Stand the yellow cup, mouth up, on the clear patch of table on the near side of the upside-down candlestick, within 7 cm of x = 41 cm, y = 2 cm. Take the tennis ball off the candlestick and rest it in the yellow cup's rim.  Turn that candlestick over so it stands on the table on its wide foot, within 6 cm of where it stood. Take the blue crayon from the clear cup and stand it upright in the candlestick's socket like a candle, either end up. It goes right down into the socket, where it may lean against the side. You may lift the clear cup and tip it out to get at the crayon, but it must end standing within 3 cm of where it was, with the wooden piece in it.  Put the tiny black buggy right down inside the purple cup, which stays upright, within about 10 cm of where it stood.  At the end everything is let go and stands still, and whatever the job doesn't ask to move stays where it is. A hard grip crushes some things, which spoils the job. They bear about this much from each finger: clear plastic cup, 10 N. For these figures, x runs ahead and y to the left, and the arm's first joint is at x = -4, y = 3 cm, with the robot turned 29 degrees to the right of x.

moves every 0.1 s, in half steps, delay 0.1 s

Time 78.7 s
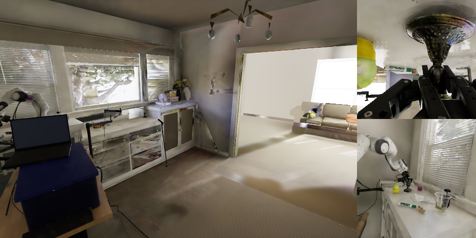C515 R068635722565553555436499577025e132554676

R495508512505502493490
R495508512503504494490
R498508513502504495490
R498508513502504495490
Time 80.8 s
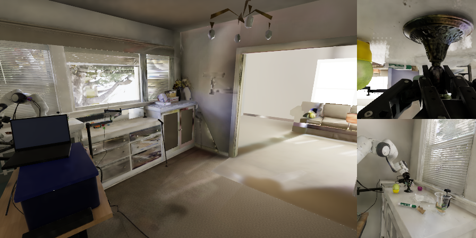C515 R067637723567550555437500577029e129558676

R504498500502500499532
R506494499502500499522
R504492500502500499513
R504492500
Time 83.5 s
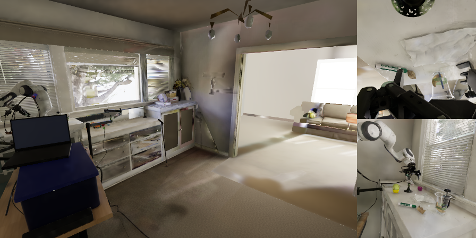C515 R078618741551575541441495581088e154538676

R550496555472496536500
R549494558472498536500
R543496554473498535500
R541496560474498537500
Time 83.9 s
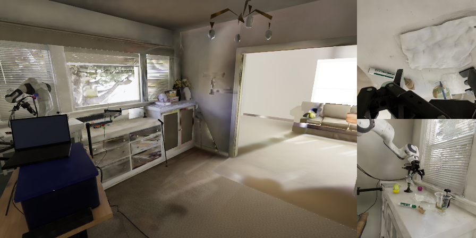C515 R087617751539587531442497582088e164533675

R540494562474496537500
R536494558476496536500
R536492562474496537500
R535490565475496538500
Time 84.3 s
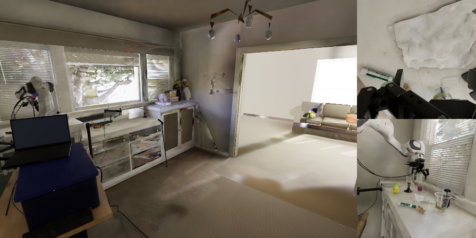C515 R096616761525595519444498582088e171531674

R530490564477498537500
R532490567478498539500
R533490569478500539500
R528490564480500538500
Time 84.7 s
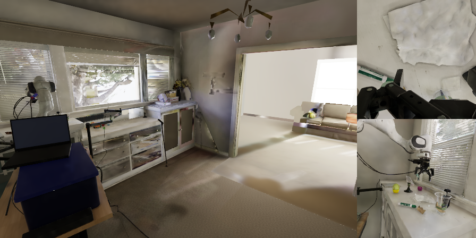C515 R104615770510599507445499583088e175530675

R530488568481502540500
R530484572482504542500
R521484568484504538500
R524488574485508540500
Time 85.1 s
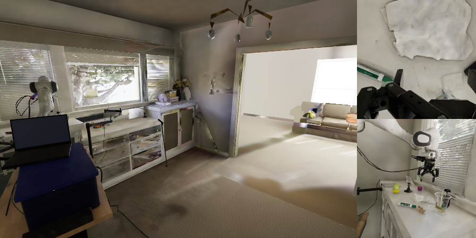C515 R113614778492600496447499585088e178530677

R527492576483512543500
R517496566485508535500
R527498567486512537500
R531496565485516540500
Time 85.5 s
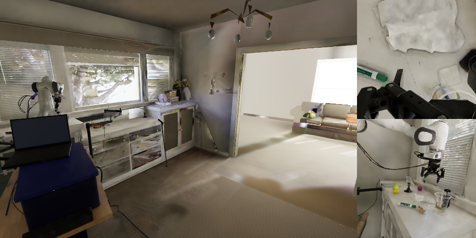C515 R121613785474596491454496589088e181531680

R539496563485522544500
R548498563484526547500
R551500557487530548500
R549504549489534547500
